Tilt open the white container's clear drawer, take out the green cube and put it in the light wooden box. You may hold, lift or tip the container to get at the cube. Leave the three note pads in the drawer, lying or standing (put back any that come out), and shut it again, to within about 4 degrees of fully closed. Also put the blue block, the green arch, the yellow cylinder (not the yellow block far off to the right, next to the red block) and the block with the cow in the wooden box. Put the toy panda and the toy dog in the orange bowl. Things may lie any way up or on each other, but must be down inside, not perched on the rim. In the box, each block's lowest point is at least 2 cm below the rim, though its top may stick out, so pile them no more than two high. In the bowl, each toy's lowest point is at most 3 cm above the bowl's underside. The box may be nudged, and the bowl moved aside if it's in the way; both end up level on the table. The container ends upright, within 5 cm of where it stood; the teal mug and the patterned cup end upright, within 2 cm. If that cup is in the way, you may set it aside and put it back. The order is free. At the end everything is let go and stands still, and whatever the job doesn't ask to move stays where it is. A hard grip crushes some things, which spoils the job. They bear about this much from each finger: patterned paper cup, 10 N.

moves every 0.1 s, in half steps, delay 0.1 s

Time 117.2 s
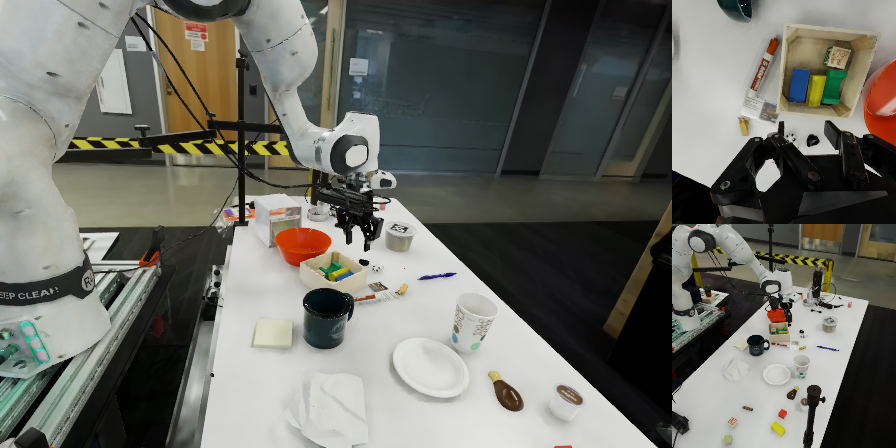C524 R527604451507600503422504563054e447474387

R574534558519470529500
R567534557518474526500
R567536554519476524500
R561538552518478523500
R552536551516480522500
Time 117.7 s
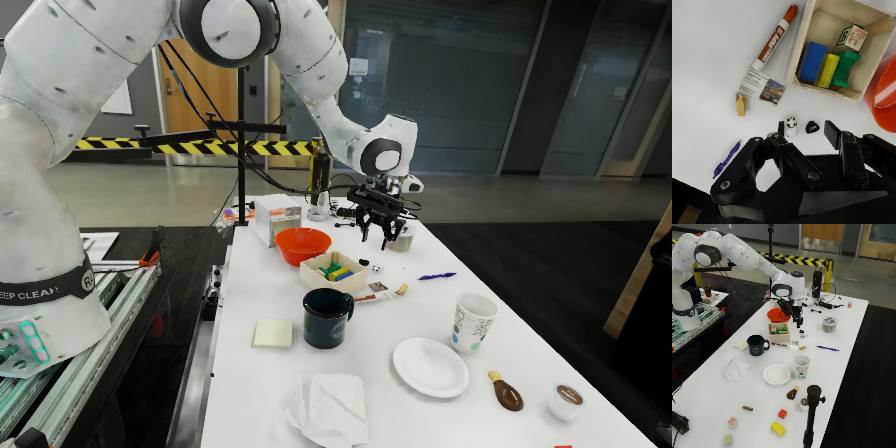C524 R538605456494599510414490550054e457485385

R546534549516482519500
R537532545514484518500
R530530540514486515500
R524528535512488514500
R521526533512490514500
